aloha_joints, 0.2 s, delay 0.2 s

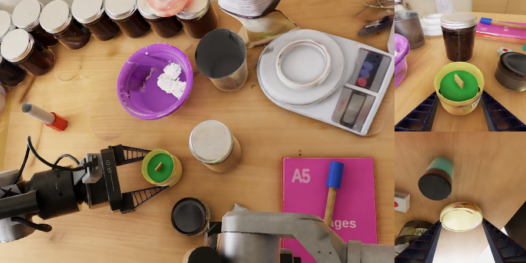R joints -38 -46 81 -127 -34 62 86, 126 -22 13, -3 31 -95, -100 -9 1, 69. L joints -25 56 -73 -80 10 -35 66, 287 95 16, 32 -88 -34, -94 -34 0, 64. Camera 163 -205 740, 26 30 -92, 9 -95 -28
[-0.439, 0.979, -1.282, -1.389, 0.178, -0.609, 1.150, 0.61, -0.665, -0.804, 1.405, -2.222, -0.591, 1.088, 1.505, 0.67]

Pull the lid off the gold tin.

[-0.439, 0.979, -1.282, -1.389, 0.178, -0.609, 1.151, 0.22, -0.666, -0.799, 1.404, -2.214, -0.588, 1.081, 1.502, 0.27]
